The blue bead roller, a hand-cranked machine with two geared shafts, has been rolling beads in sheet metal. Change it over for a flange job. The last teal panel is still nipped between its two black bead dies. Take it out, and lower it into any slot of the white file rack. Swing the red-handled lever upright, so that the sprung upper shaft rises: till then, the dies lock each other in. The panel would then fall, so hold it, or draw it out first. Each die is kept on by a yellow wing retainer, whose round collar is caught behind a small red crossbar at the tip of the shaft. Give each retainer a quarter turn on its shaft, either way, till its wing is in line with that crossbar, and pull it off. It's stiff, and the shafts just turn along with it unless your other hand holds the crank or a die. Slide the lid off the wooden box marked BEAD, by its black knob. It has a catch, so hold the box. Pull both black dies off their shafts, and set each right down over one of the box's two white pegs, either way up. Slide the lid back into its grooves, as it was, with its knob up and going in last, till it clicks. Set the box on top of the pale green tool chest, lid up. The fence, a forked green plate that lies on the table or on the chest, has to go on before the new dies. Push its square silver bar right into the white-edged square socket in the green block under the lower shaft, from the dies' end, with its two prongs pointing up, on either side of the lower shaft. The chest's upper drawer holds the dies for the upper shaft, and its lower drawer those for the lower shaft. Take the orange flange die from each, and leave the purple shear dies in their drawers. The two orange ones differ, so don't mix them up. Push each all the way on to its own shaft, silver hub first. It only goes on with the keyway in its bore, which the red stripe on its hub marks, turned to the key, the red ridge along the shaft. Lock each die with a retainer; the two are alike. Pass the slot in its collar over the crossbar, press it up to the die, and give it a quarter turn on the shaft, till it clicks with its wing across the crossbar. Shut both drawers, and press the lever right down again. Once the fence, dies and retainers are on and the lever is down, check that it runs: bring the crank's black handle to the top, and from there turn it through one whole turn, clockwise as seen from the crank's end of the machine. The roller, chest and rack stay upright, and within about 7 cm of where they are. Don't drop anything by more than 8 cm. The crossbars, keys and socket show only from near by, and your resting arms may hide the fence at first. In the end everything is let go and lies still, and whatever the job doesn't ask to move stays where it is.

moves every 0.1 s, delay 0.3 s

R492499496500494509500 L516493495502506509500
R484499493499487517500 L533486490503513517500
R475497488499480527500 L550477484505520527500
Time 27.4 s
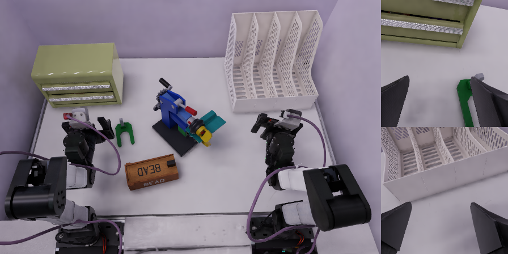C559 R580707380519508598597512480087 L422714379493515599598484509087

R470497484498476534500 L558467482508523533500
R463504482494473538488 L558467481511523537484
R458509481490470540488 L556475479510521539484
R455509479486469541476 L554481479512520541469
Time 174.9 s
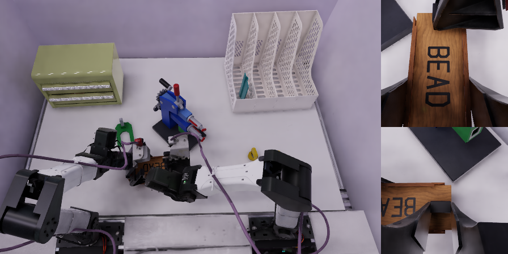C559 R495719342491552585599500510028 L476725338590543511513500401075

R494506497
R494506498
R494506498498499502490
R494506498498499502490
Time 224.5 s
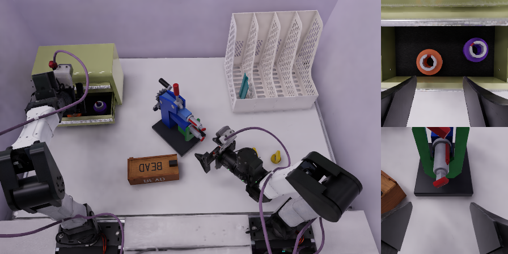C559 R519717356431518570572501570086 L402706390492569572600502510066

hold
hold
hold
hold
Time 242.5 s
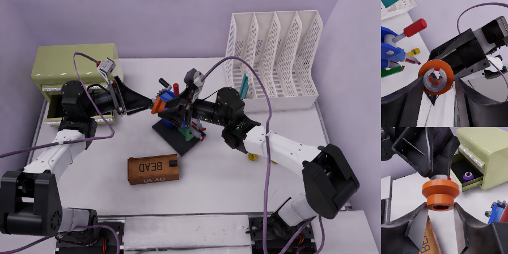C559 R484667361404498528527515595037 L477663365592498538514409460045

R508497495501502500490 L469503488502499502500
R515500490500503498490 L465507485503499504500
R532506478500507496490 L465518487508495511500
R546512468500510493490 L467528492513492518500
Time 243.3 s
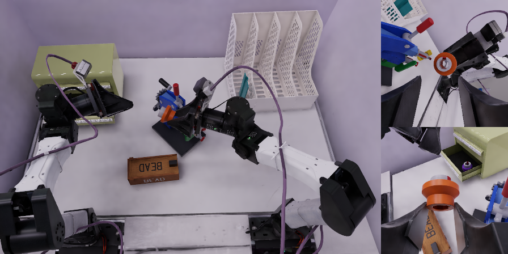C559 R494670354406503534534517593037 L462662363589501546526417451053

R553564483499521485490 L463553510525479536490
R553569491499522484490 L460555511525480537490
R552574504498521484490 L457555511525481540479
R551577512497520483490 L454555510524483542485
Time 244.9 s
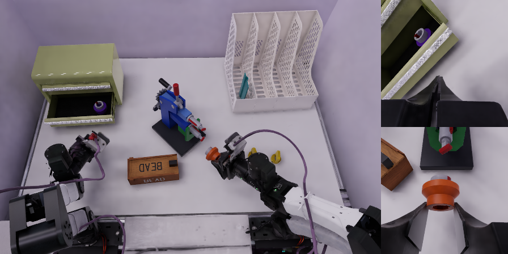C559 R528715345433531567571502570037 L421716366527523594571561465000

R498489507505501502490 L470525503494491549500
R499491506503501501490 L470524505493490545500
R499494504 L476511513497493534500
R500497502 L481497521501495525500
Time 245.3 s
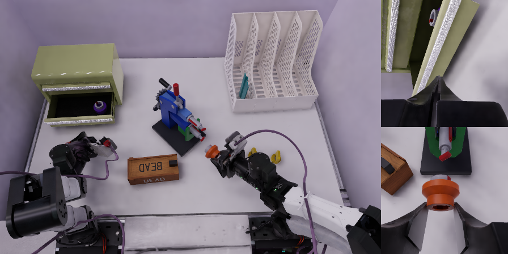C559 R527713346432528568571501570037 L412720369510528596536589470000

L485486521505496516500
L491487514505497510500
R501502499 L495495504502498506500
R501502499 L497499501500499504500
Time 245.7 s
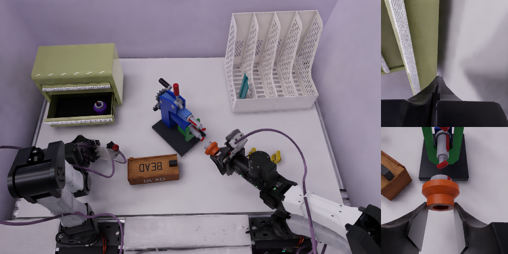C559 R527711347433525570572500570037 L407727372496536593510593464000

R501502499 L498500500500500503500
R500502499
R500502499
R500502499
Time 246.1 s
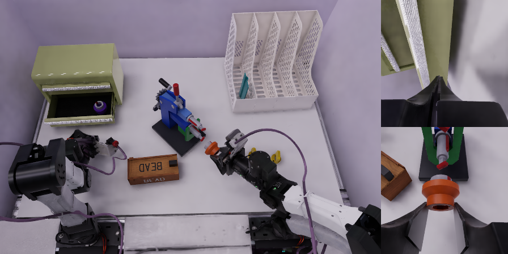C559 R527710347433525570572500569037 L405725374493533594506594467000

R500502499
R500502499
R500502499
R500502499
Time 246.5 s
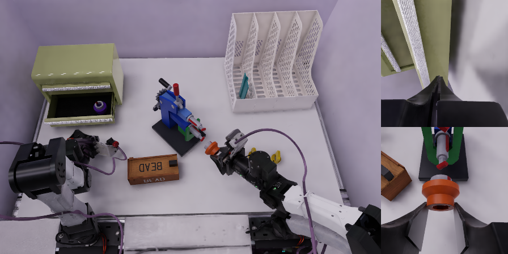C559 R527710347433525570572500569037 L405725374492533594504594467000

R500502499
R500502499
R500502499
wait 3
R498498503
R495495507498500500490
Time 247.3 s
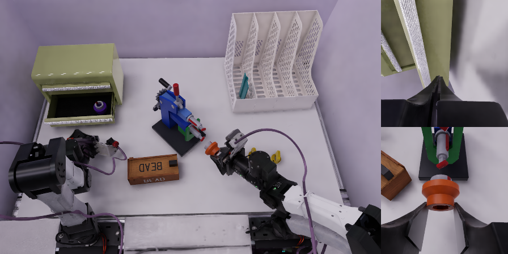C559 R527711347433526570572500569037 L405725374492533594504595468000

R494494509
R493492510498501500490
R496495506
R497498503
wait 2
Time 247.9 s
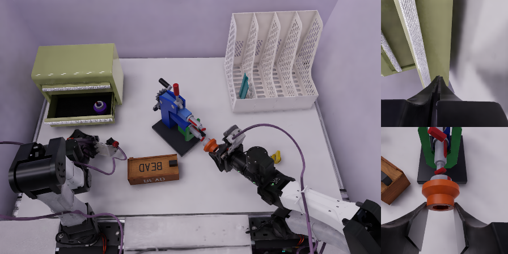C559 R526709350434527570572500569037 L405725374492533594504595468000

hold
hold
hold
hold
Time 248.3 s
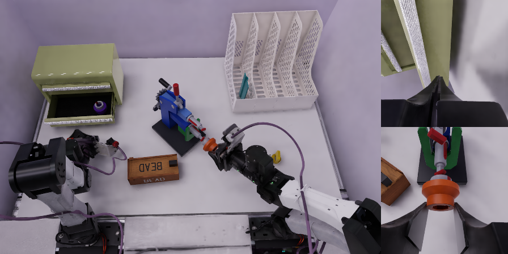C559 R525709350434528570572500569037 L405725374492533594504595468000

hold
hold
hold
hold
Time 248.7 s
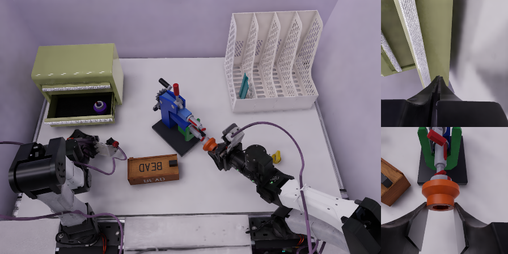C559 R525709350434528570573501569037 L405725374492533594504595468000

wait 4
R499500501
hold
hold
R499498501
R498497501
R498498502
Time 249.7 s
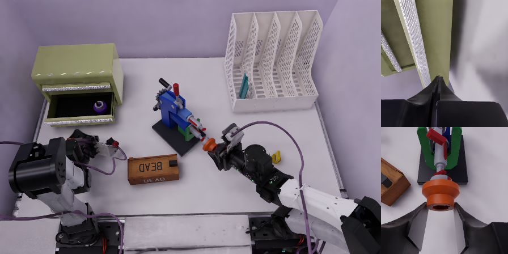C559 R525710350434528569573501569037 L405725374492533594504595468000

R498498502
R499499502
R498497502
R498496502
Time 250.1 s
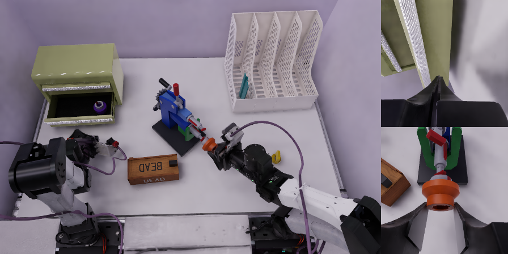C559 R525710351434529569573501569037 L405725374492533594504595468000

R497495502
R497495502
R497495503
R498496503
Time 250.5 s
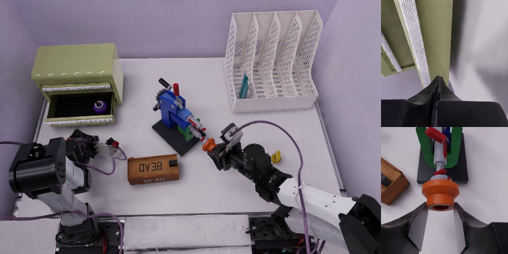C559 R525710351434530569573501569037 L405725374492533594504595468000

R498496503
R498495502
R498495502
R498496502
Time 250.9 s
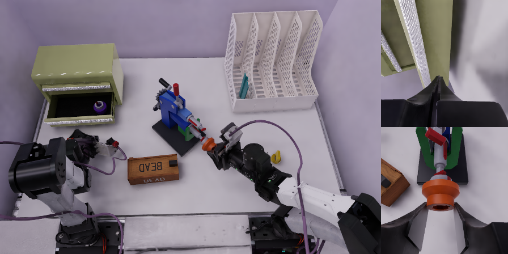C559 R524710351434530569573501569037 L405725374492533594504595468000

R497497503
R497497504
R496498504
R496497504
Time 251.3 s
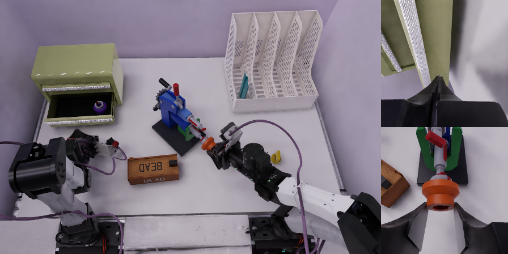C559 R524710351434529569573501569037 L405725374492533594504595468000

R495497504
R495499506
R495499507
R496499506
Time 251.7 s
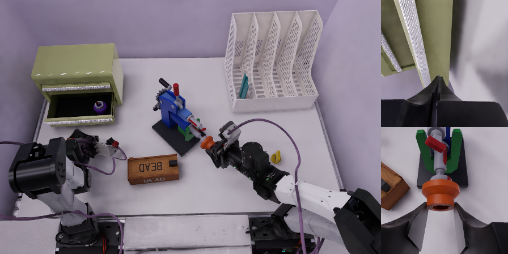C559 R523710352434528569573501569037 L405725374492533594504595468000

R496499505
R496499505
R497499504
R498499503
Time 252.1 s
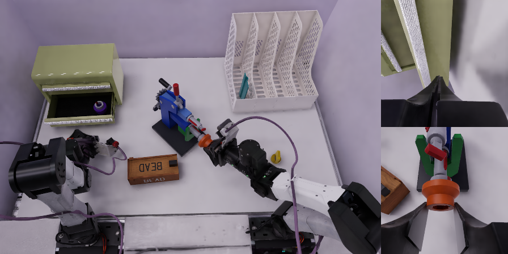C559 R521710354434528569573501569037 L405725374492533594504594467000

hold
hold
hold
R499498502
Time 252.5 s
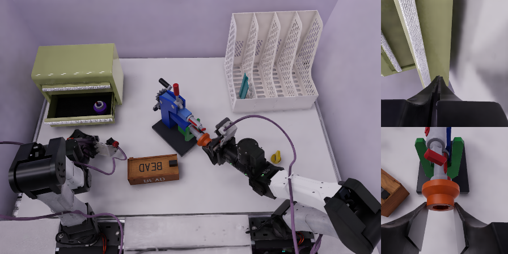C559 R520710355434528569572501569037 L405725374492533594504594467000

R498498503
R497498505
R496499506
R495498508
R495499508
R496499507
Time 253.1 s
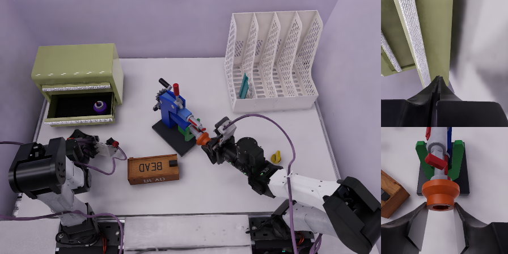C559 R519709356433528569572502569037 L405725374492533594504594467000

R496499507
R495499507
R496499507
R496499508
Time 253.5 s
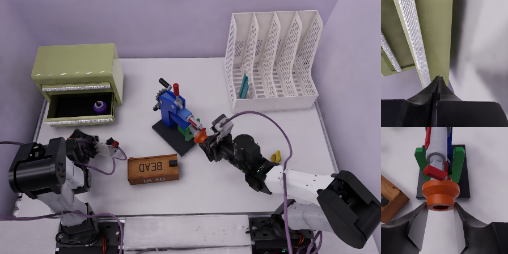C559 R517709358433528569572502569037 L405725374492533594504594467000

R496499508
R496499508
R496499508
R496499508
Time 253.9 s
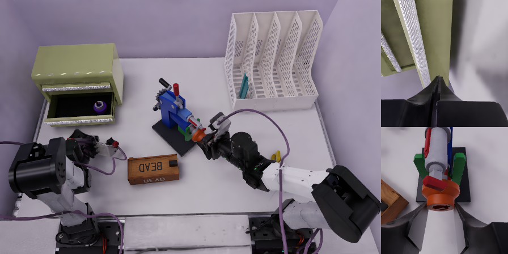C559 R516709360433528569572502569037 L405725374492533594504594467000

R497499508
R497499508
R496499508
R497499507
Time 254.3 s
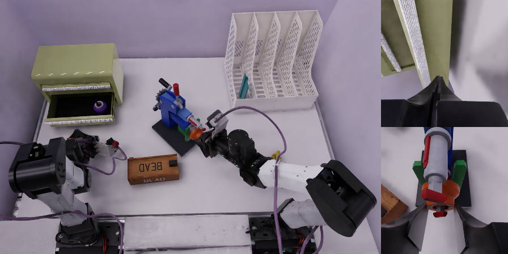C559 R514709362433528568572502570037 L405725374492533594504594467000

R499499506
R500500500500500500490
hold
hold
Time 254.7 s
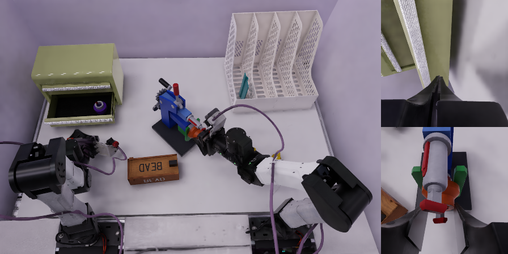C559 R512709363433528568572502570037 L405725374492533594504594467000

hold
R500500500500500500514 L499500506
R500500500500500500512 L498500513
R500500500500500500524 L496501520
R501503499499500499513 L495497528
R508508492498500498509 L494494531502501500500
R513508487498500498500 L495494531
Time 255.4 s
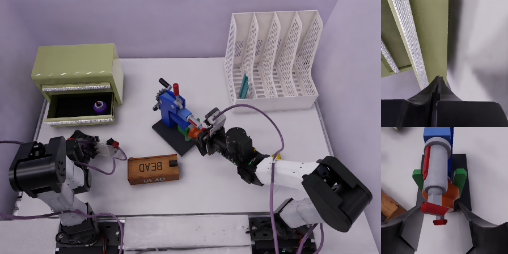C559 R512708364432526569572502570049 L405726375493534594504594466000

R523508478498501498500 L495495533
R530508470498501497500 L496497536
R532510468497501497500 L496497540
R531514470496501496500 L497494545
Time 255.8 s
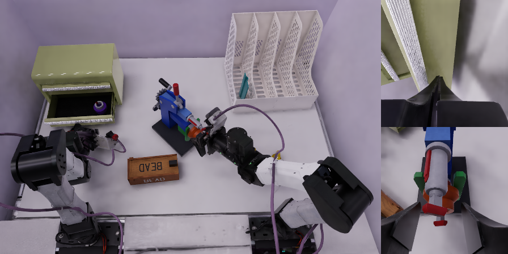C559 R513707363432525569572502570060 L403726383492534594504594466000

R524521477494501494500 L498493546
R518526483493501493500 L498493545
R513528489492501493500 L498493540
R510528492493501493500 L498494535
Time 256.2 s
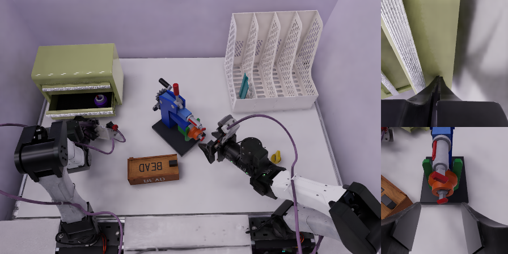C559 R520702355431519570572502570060 L401727393493535593504594465000

R510525493493501494500 L499494529
R509522494494501494500 L499494525
R509522494494501494500 L500494520
R507518495495501495500 L501493516
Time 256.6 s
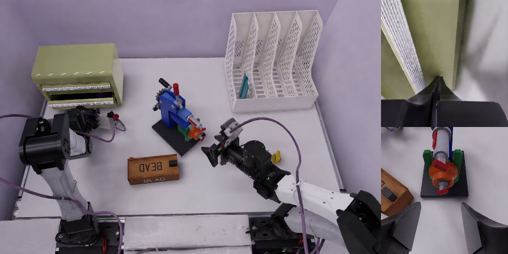C559 R521704353432521570572502570060 L400727404493535593503594465000

R506511497497501497500 L501493512
R503504499 L501493509
L501493509503500499500
L501493509503500499500
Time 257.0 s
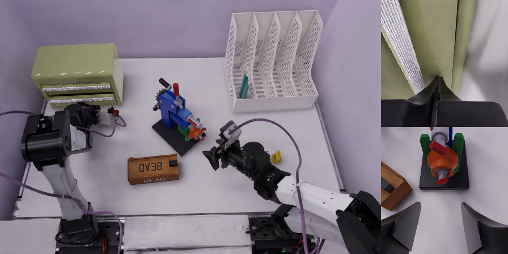C559 R523709352433528569572502569060 L400727408493535593503594465000

L501493509503500499500
L501492508503500499500
L500492505503500499500
L500493503
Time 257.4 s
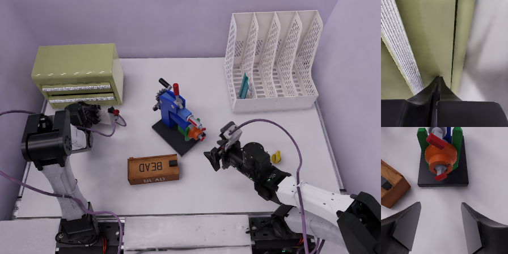C559 R524709352434529569572502569060 L400728408493536593503593464000

L500495502
L500495502
L500495502
L500495501
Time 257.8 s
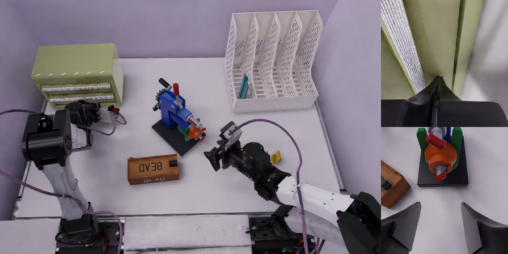C559 R524709352434529569573502569060 L400727410493535593504594465000

L500496501
L500496501
L500496501
L501497501
L500498500
hold
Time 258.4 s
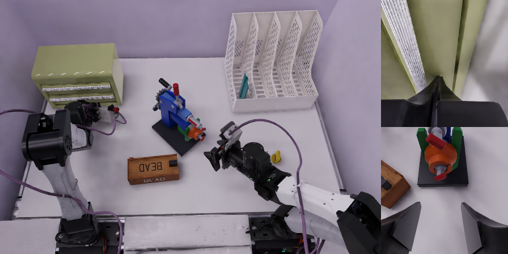C559 R524709352434529569573502569060 L400727410492534594504594466000

hold
hold
hold
hold
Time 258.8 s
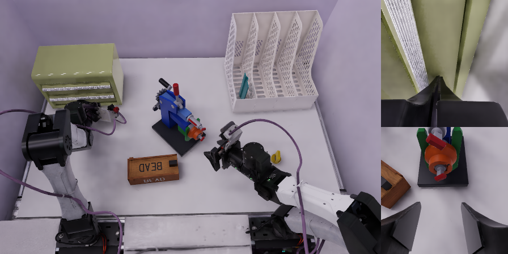C559 R524709352434529569573502569060 L400726410492533594504594467000

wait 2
L501500489
L502500478
L504491467503501501540
L504482459506500501540
L503460460513499502533
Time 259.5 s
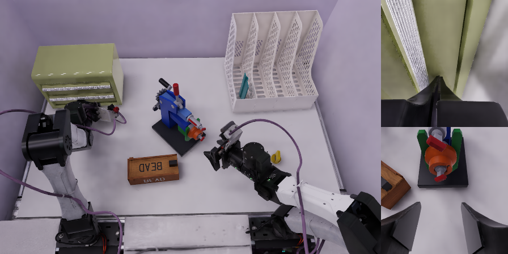C559 R524709352434528569573502569060 L400726410493533594504594467000

L500443462519498503500
L498441474520498502500
L496447484519498502500
L494469500512498500500
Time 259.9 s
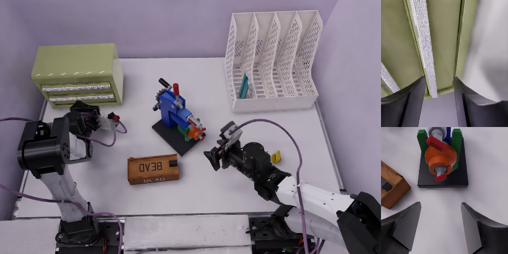C559 R524709352434528569573502569060 L403720399494527596503596473040

L494490509505498499500
L494502509
L494505507499498498500
L495510502497498498500
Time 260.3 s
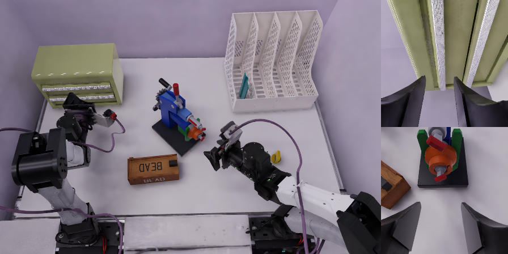C559 R524709352434528569573502569060 L403703396494507600500600493040

L495512499496498498500
L496512499496498498500
L496512499496498498500
L496512499496498498500
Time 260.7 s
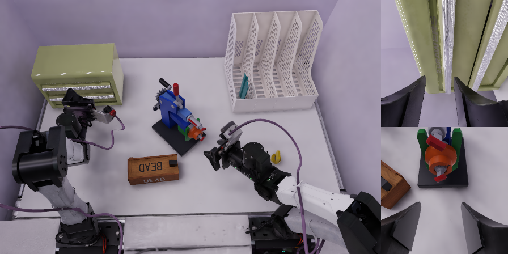C559 R524709352434528569573502569060 L403701399494504600499600496040

L496511499496498498500
L496509499497498499500
L497505499
L497503499
L498501499
L498500499
